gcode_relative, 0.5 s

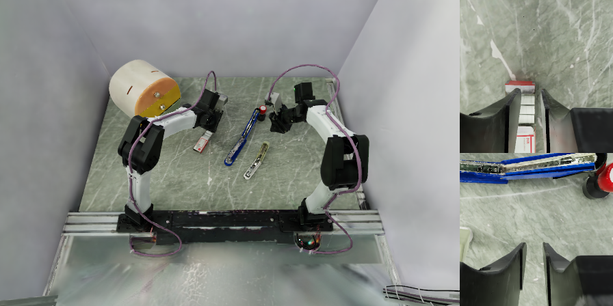R 367 -197 110, 31 62 -72, 90 -44 0, 19. L 413 54 41, 51 -26 -82, -46 -89 0, 21. Camera -185 -7 936, 46 -1 -89, -1 -100 1

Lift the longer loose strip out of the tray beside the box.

T1 G91 G1 X0.0 Y0.0 Z0.0 A0.0 B0.0 C0.0 S18.6
T2 G91 G1 X0.5 Y-0.3 Z0.0 A0.0 B0.0 C0.0 S21.0
